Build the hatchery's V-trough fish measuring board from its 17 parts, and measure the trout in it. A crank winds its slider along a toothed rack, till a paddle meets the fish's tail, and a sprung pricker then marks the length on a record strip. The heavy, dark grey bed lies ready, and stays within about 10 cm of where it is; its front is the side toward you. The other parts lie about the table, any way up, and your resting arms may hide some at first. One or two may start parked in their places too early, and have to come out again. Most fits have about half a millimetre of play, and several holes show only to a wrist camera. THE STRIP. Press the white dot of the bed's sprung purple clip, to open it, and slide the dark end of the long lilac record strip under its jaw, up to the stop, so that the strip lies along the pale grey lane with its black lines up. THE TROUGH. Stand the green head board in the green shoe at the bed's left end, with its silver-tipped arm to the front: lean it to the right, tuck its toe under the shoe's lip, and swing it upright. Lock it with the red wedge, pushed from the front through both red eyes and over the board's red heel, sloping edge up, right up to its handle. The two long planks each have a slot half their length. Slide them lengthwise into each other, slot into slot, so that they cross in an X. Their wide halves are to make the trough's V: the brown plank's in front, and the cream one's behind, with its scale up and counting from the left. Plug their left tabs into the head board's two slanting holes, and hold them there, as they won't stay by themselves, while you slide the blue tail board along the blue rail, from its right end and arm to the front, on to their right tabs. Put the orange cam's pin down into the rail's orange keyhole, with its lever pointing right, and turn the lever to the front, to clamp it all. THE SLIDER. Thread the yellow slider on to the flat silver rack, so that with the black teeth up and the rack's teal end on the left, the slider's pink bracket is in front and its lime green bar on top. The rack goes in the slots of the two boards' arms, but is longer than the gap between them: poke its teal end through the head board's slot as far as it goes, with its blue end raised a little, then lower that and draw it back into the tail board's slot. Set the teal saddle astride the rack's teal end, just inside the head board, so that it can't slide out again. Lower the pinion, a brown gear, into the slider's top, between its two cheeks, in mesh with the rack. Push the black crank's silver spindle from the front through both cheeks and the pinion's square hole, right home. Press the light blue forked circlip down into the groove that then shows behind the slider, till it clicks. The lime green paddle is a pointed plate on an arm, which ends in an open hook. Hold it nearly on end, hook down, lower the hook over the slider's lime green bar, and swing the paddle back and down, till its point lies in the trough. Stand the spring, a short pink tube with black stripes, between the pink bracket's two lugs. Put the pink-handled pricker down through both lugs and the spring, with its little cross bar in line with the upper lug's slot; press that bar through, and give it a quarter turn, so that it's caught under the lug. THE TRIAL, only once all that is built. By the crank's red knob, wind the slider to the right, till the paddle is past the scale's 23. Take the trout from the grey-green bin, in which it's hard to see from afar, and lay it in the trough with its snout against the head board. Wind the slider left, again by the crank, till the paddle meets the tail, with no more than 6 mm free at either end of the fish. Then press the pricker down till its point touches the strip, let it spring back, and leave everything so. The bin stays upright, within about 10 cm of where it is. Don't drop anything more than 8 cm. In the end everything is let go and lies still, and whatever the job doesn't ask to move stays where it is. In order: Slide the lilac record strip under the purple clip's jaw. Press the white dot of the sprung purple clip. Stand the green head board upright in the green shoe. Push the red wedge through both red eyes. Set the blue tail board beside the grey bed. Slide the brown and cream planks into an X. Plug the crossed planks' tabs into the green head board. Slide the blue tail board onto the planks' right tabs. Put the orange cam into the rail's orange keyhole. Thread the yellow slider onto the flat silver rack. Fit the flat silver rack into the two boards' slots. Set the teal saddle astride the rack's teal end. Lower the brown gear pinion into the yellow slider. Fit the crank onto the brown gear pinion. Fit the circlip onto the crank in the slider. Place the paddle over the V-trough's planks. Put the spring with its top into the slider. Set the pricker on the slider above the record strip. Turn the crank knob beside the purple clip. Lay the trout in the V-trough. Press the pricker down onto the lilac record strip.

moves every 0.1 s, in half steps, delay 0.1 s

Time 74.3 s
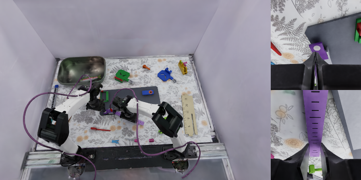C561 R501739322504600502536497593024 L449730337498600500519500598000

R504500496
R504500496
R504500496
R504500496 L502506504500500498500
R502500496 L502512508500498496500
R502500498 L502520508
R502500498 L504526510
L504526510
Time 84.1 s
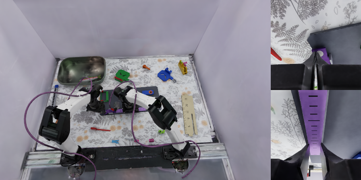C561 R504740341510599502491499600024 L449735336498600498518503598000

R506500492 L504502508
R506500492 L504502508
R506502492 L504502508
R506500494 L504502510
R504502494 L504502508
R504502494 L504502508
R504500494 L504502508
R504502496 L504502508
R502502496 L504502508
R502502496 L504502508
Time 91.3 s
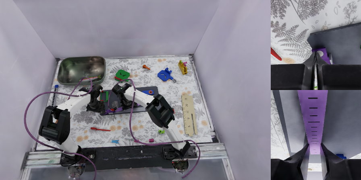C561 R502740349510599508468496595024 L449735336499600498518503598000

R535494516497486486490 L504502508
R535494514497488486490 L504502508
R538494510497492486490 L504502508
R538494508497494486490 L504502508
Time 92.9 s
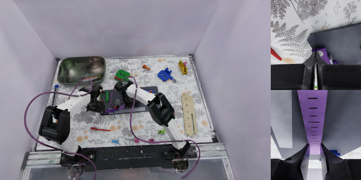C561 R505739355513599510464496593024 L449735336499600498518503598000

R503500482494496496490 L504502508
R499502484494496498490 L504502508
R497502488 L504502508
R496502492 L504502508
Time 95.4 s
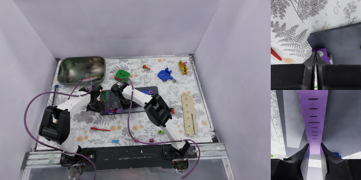C561 R502739350517598505461502592024 L449735336499600498518503598000

R491506484506530508490 L504502508
R493508478504532508490 L504502508
R493506472504532508490 L504502508
R491502470506532508490 L504502508
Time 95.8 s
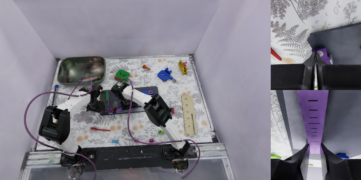C561 R503740348518598503470503595024 L449735336499600498518503598000

R489498479508526508490 L504502508
R487498479508524510490 L504502508
R485498483508522510490 L504502508
R485498481508522510490 L504502508
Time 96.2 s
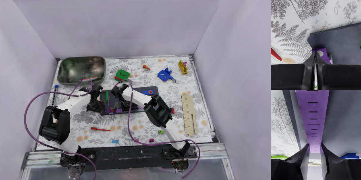C561 R504740344519598502479503598024 L449735336499600498518503598000

R481498483506518510490 L504502508
R477500483505514512490 L504502508
R475500485505510512490 L504502508
R475500483505510514490 L504502508
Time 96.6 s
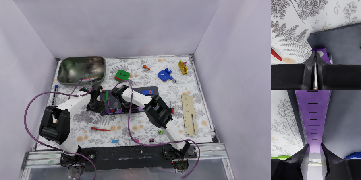C561 R505740342520598501485502599024 L449735336499600498518503598000

R475500487505506514490 L504502508
R474500489505504514490 L504502508
R472500493503504512490 L504502508
R472500493503504512490 L504502508
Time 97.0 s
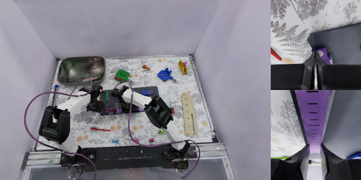C561 R505740341520598502487501599024 L449735336499600498518503598000

R472498493503502512490 L504502508
R472498495503502514490 L504502508
R474500495503502512490 L504502508
R474500497503500512490 L504502508
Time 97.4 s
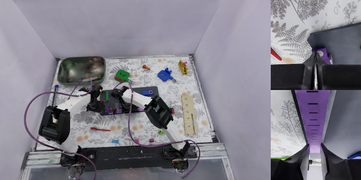C561 R505740340520598502488501599024 L449735336499600498518503598000

R474498499501500512490 L504502508
R474498501501498512490 L504502508
R474498501501498512490 L504502508
R474498503501498512490 L504502508
R476500503501498512490 L504502508
R476500503501498512490 L504502508
R476498501501498512490 L504502508
R476498501501498512490 L504502508
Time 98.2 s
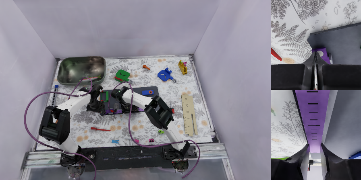C561 R505740340520598502489500599024 L449735336499600498518503598000

R476498503502498510490 L504502508
R476498503502498510490 L504502508
R486498505502498508490 L504502508
R496496508502498504490 L504502508
R504496508502500502490 L504502508
R512494509502500498490 L504502508
R516494511502496498490 L504502508
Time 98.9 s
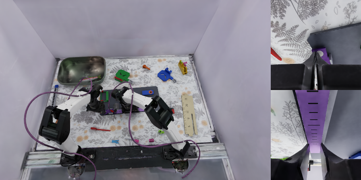C561 R505740340520598503489500599024 L449735336499600498518503598000

R521494515502490494490 L504502508
R517492525502484494490 L504502508
R514492535500476494490 L504502508
R512492543500472494490 L504502508
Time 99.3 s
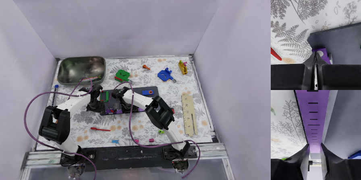C561 R505740340519598503487499599024 L449735336499600498518503598000

R508492550502468492490 L504502508
R505492556502466492490 L504502508
R505494558502466492490 L504502508
R508498548500476492490 L504502508
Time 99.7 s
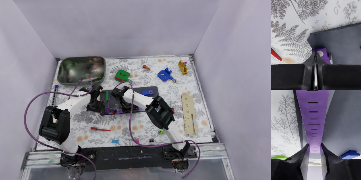C561 R504739344518598507474498597024 L449735336499600498518503598000

R508502544500478492490 L504502508
R510504541500480492490 L504502508
R510504543500480492490 L504502508
R510504535500484490490 L504502508
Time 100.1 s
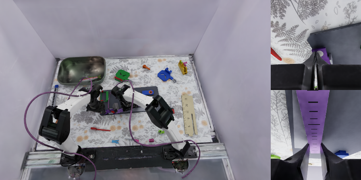C561 R503739348516598509465497594024 L449735336499600498518503598000

R512504535500486490490 L504502508
R512504535500488490490 L504502508
R510504537500488490490 L504502508
R512504535500488492490 L504502508
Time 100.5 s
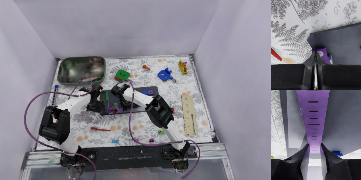C561 R502738350516598511459497591024 L449735336499600498518503598000

R515504531498492492490 L504502508
R517506525500496492490 L504502508
R517504523498498490490 L504502508
R519504521498500490490 L504502508
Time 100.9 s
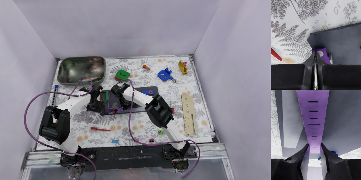C561 R502738351515598511456496590024 L449735336499600498518503598000

R519504521498500490490 L504502508
R519506515500502492490 L504502508
R522506509500504492490 L504502508
R524504505500504490490 L504502508
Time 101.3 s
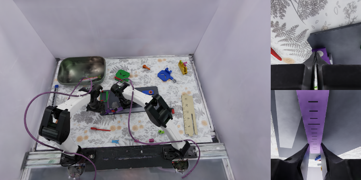C561 R501739353515598511454497589024 L449735336499600498518503598000

R522504503500504490490 L504502508
R522504501500504490490 L504502508
R522502499500504492490 L504502508
R520500499498502492490 L504502508
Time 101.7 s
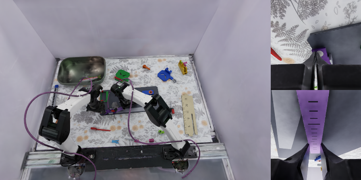C561 R501739354515598511454497589024 L449735336499600498518503598000

R520500499498502492490 L504502508
R518500499498502494490 L504502508
R514500499 L504502508
R510500494 L504502508
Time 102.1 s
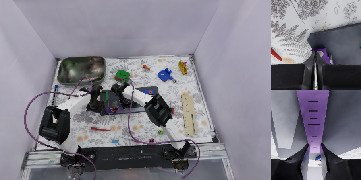C561 R502739354516598512455497589024 L449735336499600498518503598000

R508500494 L504502508
R506502494 L504502508
R504502494 L504502508
R502502496 L504502508
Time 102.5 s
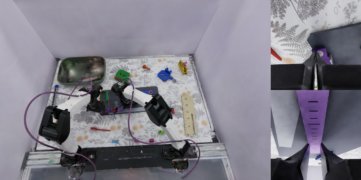C561 R503739354517598511455498589024 L449735336499600498518503598000

R502502496 L504502508
L504502508
L504502508
L504502508
L504502508
L504502508
R496500494 L504502508
R490500490 L504502508
R490500490498498500490 L504502508
R486500491 L504502508
R482500491 L504502508
R482500491 L504502508
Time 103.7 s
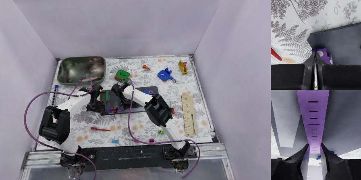C561 R503739354518598510456498590024 L449735336499600498518503598000

R482500493 L504502508
R482500495 L504502508
R484500497 L504502508
R486500497 L504502508
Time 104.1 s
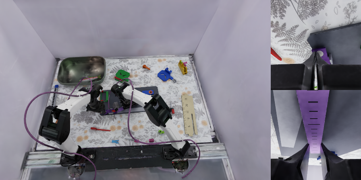C561 R502739353518598510456499590024 L449735336499600498518503598000

R490498498 L504502508
R494498500 L504502508
R496498502 L504502508
L504502508
